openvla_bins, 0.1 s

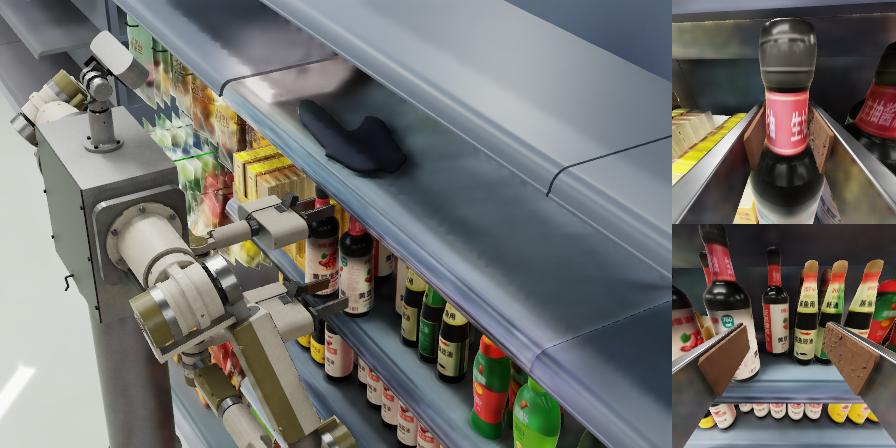R -7 139 2053, 87 -27 42, 50 46 -74, 68. L -26 -38 2195, 84 -27 48, 55 45 -71, 33. Camera 1343, 0 -85 -53

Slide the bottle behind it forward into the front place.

128 129 127 128 129 129 203 133 127 129 129 128 128 0
